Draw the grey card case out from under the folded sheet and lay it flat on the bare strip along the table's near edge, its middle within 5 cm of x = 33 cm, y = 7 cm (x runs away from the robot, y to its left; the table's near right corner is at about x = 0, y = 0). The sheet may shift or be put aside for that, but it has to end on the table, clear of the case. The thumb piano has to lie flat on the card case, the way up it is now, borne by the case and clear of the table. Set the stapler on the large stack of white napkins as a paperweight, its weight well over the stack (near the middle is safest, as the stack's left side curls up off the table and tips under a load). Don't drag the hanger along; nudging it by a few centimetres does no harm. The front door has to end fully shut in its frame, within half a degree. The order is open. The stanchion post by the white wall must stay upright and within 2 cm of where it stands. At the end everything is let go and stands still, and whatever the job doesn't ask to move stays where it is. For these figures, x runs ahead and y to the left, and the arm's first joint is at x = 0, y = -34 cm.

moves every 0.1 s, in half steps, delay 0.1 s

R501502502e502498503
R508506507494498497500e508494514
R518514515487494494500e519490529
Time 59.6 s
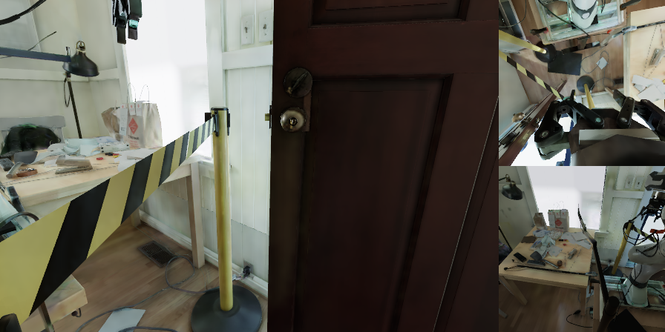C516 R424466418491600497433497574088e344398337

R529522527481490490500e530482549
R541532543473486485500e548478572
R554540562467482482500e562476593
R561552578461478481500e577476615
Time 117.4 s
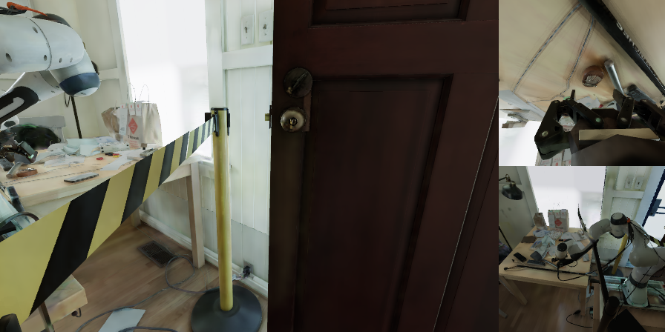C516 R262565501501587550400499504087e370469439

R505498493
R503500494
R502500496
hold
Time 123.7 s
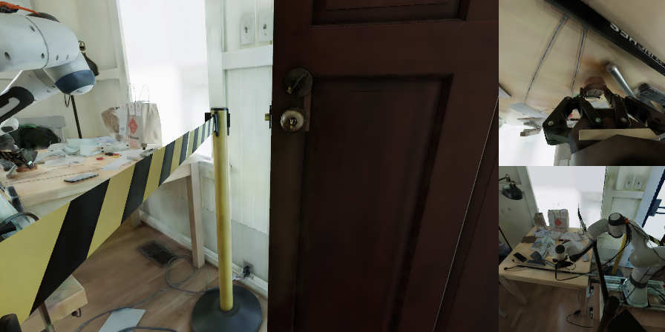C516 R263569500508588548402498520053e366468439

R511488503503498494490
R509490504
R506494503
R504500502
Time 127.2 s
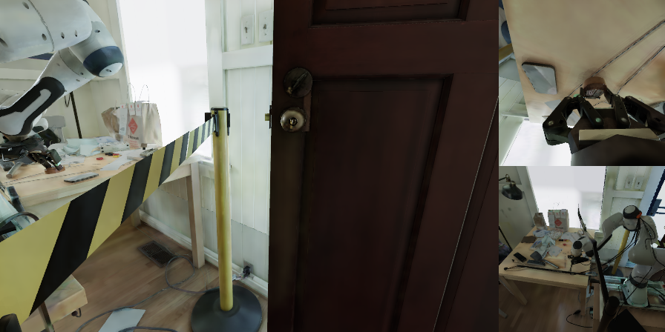C516 R300569493511588547402501521053e394456430

R599480467504496500490
R594480467504496500490
R588480468504494500490
R578482472506494499490
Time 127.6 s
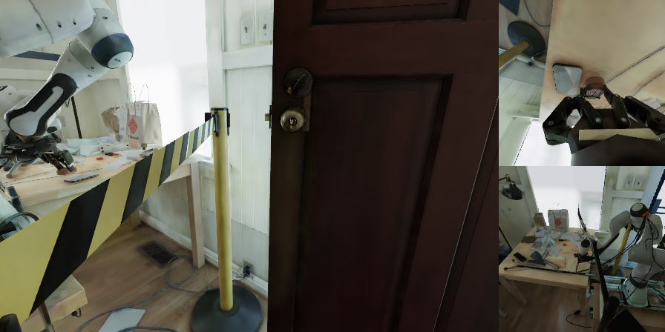C516 R317569489510588547402500522053e405451422

R567482476506492499490
R553482479504492500490
R535482485503492498490
R524490489503492498490
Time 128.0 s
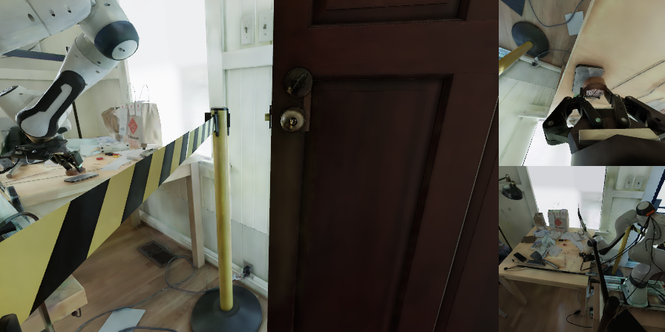C516 R327569486510588547403500522053e410448416

R515498494505492497490
R509502495504492500490
R507504496504492500490
R505502497504494500490
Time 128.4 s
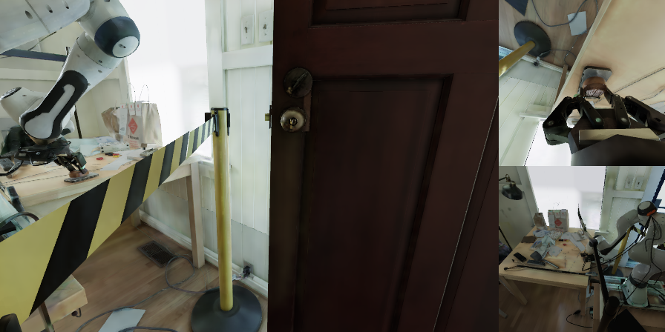C516 R329571485511588547402501521053e412447415

R502500499504494500490
R496500500504494502490
R493500500504494502490
R491500500504496502490
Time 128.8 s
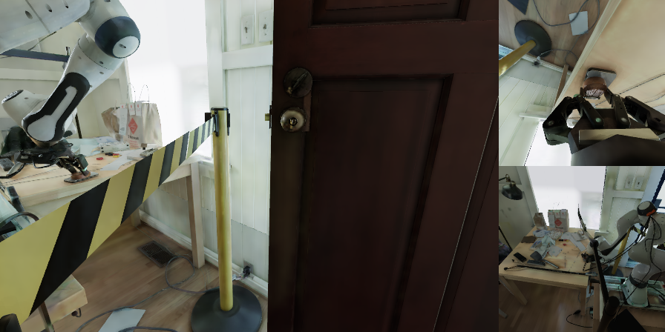C516 R330572485511587547402501521053e412447415

R491500500
R493500500
R493500500
R493500500
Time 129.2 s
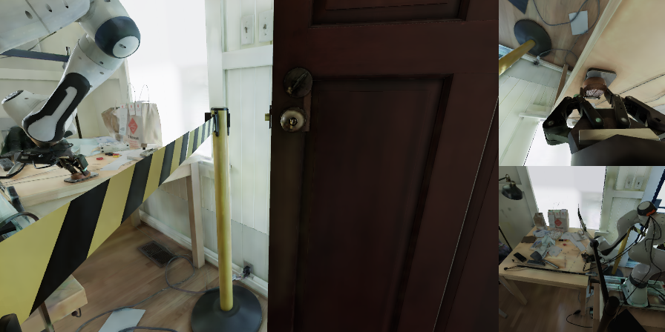C516 R330572485511587548402501520053e412447415

R493500500
R493498500
R493498500
R493500500
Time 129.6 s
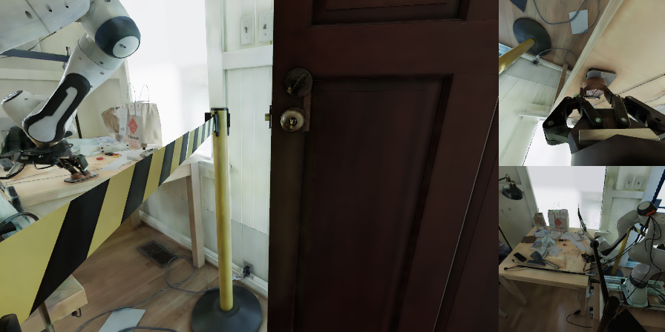C516 R330572485511587549402501519053e412447415

R493500500
R493500500
R493500500
R493500500
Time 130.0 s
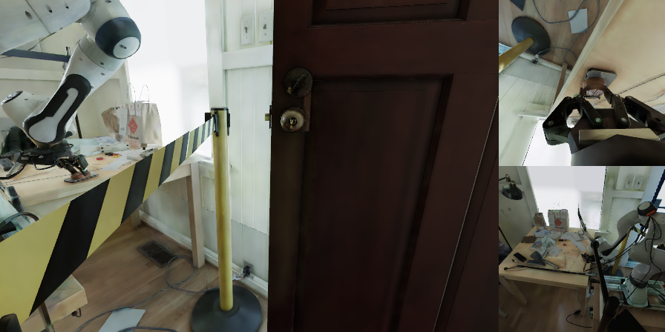C516 R330572485510586549402501519053e412448414

R493498500
R493498500499500503535
R493500500499500503535
R493500500499500503535
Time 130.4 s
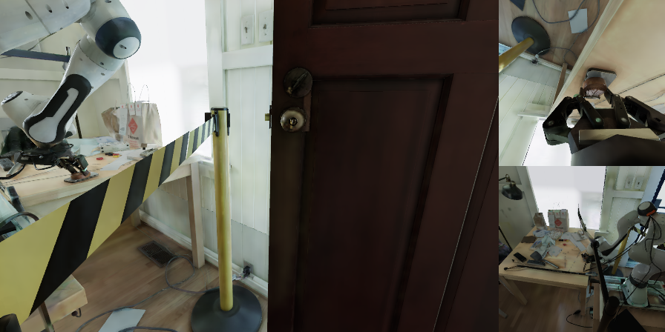C516 R330572485510587549402501519056e413448414

R498498501500500500527
R502494503502500499519
R506492506501500497510
R506492506
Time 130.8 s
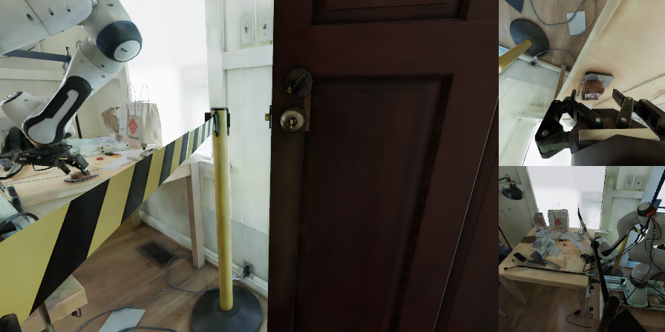C516 R329573484509587549402499519086e413449415

R505494504
R504496502
R504498500
R504498500
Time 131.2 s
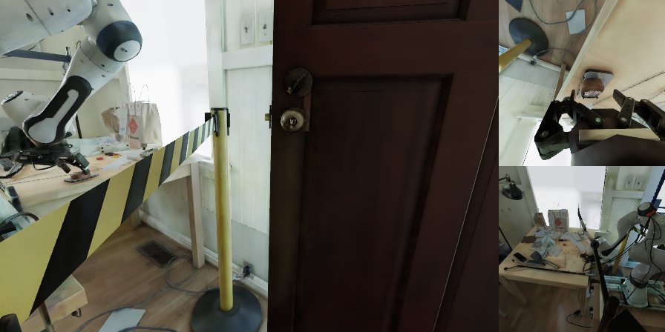C516 R329572485508587549402499519088e413449414

R503498498
R503498498
R503500498
R503478498
R503456498
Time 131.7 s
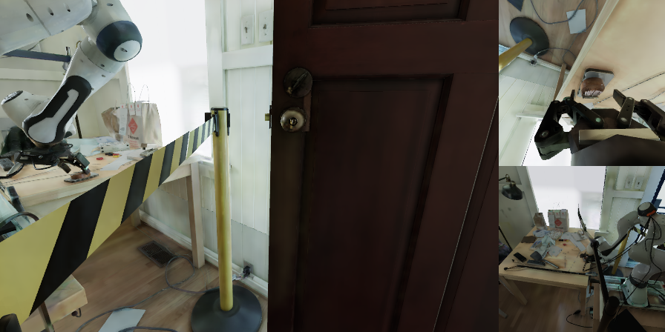C516 R329572485509587549402500519088e413448414

R509436500
R517426497
R544432496499500498500
R567440496497500499500
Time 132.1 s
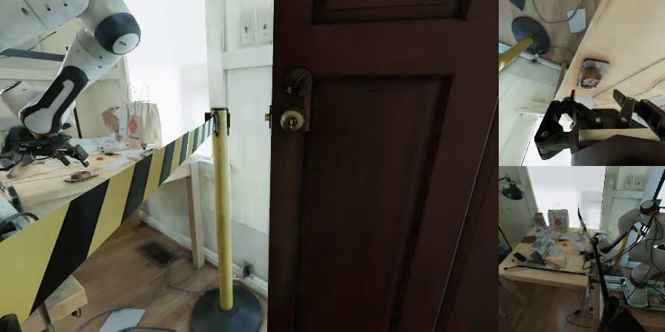C516 R329564487510587549402500519088e414444411

R581448497497500502500
R587452499495500503500
R588452501493500504500
R585452500493500504500
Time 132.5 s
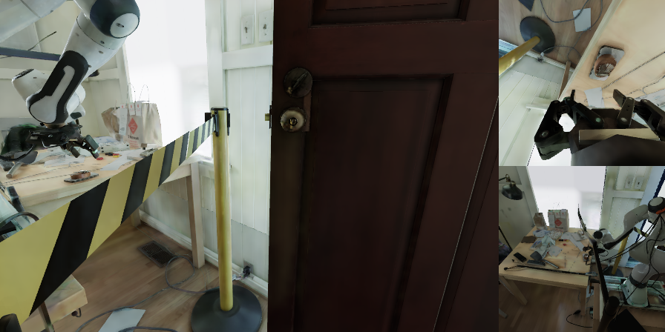C516 R341556488511588547402501520088e418438402

R560462500
R558462501
R561460502498500504500
R569454504
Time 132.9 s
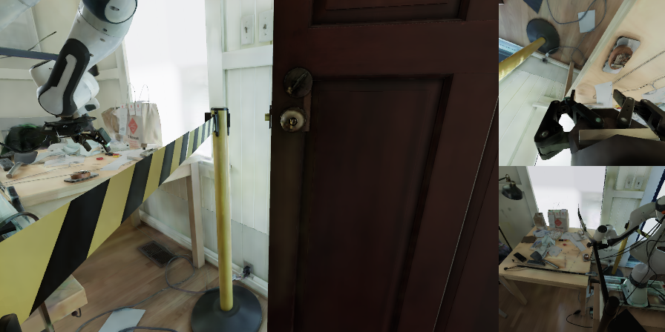C516 R353550489510589544402501521088e421433392

R558462504498500504500
R563460501
R565458502497500502500
R574452501
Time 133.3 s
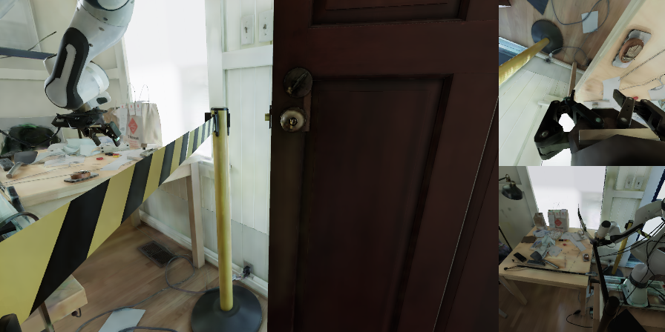C516 R364544490510590541402501522088e423429383

R557460502
R562460499499502503500
R564458496
R573450495499502503500
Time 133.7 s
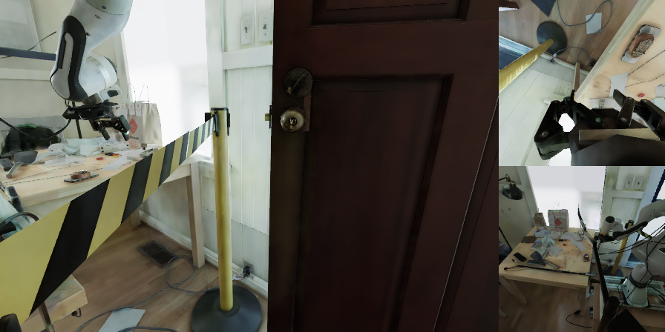C516 R372540489510591540403501523088e423427377

R582446490499504503500
R584444486
R582446483502504503500
R581446477
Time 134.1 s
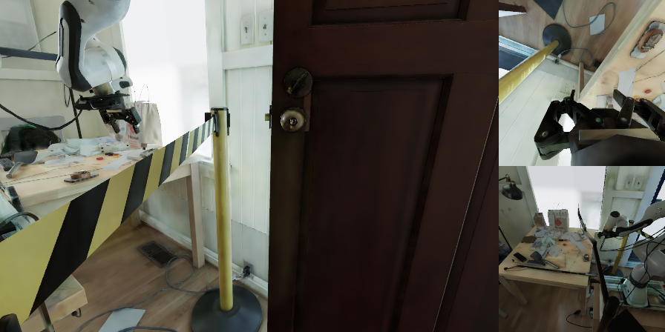C516 R386531488511592537403501525088e424425366

R579448473503504501500
R578448472503504501500
R577448470503506501500
R578448467501506502500
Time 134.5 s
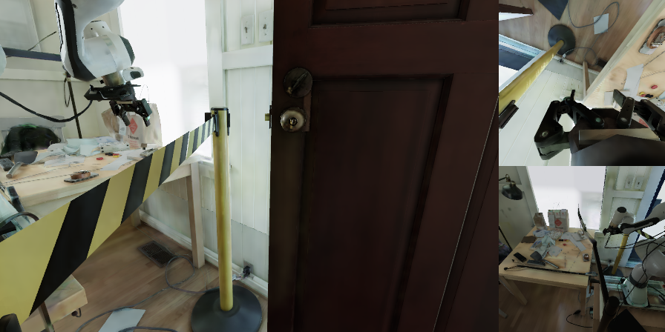C516 R397525484512592537404501527088e423423356

R579446464501506502500
R552460475502504503500
R551460473505504504500
R554458469505506504500
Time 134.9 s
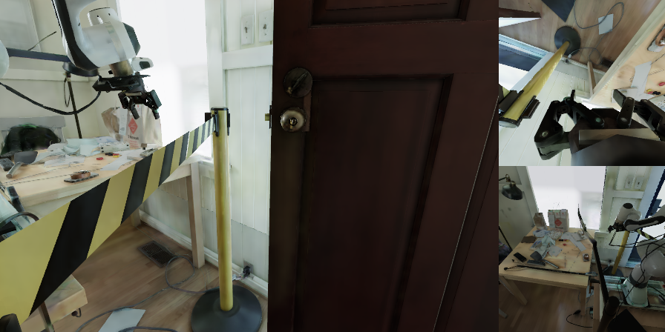C516 R408519480514592536404503530088e422423346

R566450462505506504500
R553458472505504504500
R556456468505504504500
R556454466506506503500
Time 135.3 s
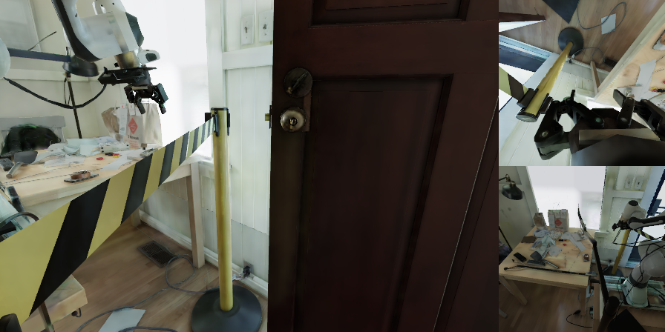C516 R416513475515592536405503532088e421424337

R564446459506506503500
R552456466506506503500
R554454462506506503500
R558454460506506503500
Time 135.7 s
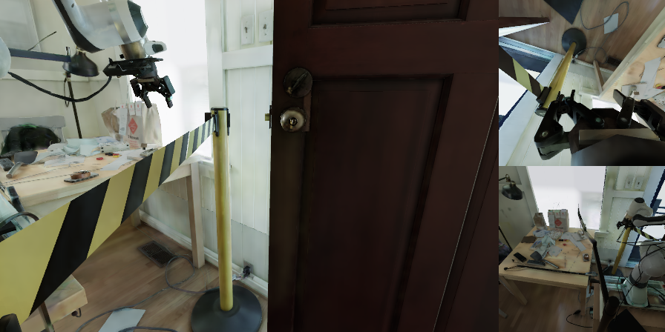C516 R424508470516592536406503535088e419426329

R567448455506506503500
R555456464508506502500
R561456461508506502500
R566456458508506502500
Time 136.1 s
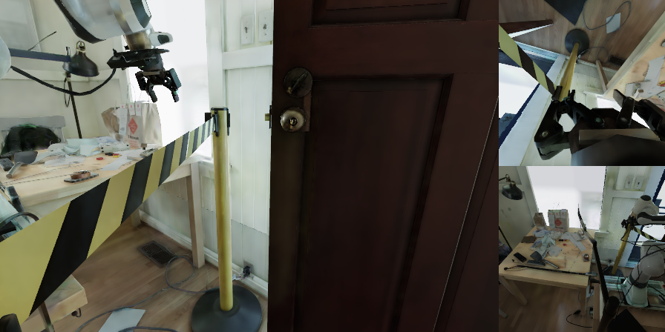C516 R432503464517592536407503537088e417429322

R573452451508506502500
R560458464508504502500
R562458460510504501500
R567458457510504501500
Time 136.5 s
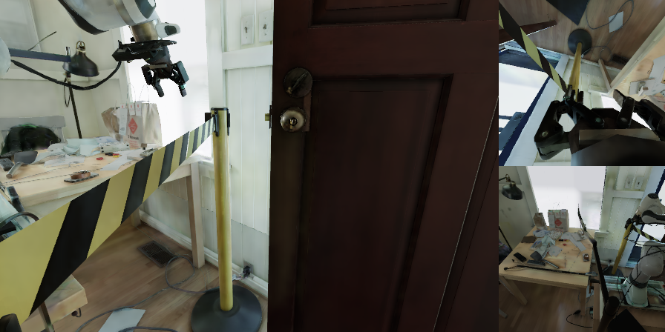C516 R440499457518591537408502539088e415433314

R577454449510506501500
R584454441512506500500
R586456437512506500500
R583460436513504499500
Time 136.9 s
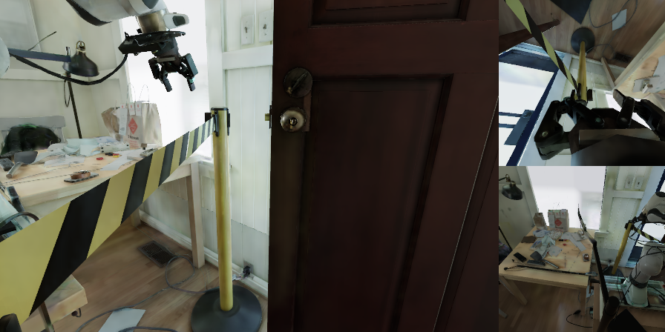C516 R451494449520590539409502541088e412438307

R583464436513504499500
R582466435513502499500
R582468435513502499500
R583472432515502498500
